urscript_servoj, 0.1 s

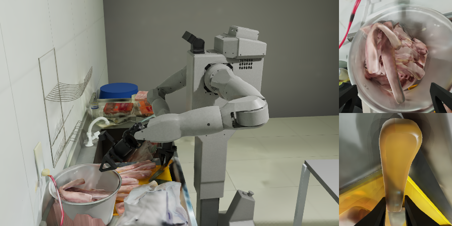R joints -51 -33 100 121 80 43 59, 290 79 31, 19 27 -94, -82 57 0, 23. L joints 51 92 -62 -103 83 33 7, 588 520 299, 68 -20 -70, -30 -95 -1, 88. Torso joints -135. Base. Camera 497 1723 950, -13 -93 -34, -99 14 0
servoj([-0.8820, -0.5708, 1.7444, 2.1136, 1.4039, 0.7462, 1.0317]) # right
rq_move(190) # right
servoj([0.8930, 1.6131, -1.0901, -1.7941, 1.4468, 0.5785, 0.1298]) # left
rq_move(4) # left
set_torso([-0.135])
set_base([0.000, 0.000, 0.0000])

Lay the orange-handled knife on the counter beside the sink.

servoj([-0.8831, -0.5719, 1.7354, 2.1200, 1.3698, 0.7549, 1.0499]) # right
rq_move(210) # right
rq_move(0) # left
set_base([0.000, 0.000, 0.0003])
